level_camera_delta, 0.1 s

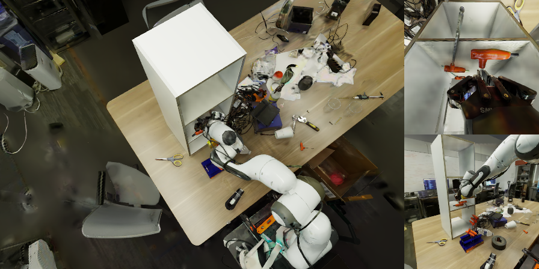R -15 1244 489, -39 75 53, -82 -2 -57, 11. Camera 1627, 0 95 31, 100 0 0

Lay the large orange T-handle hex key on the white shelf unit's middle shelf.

R487529514499499497490
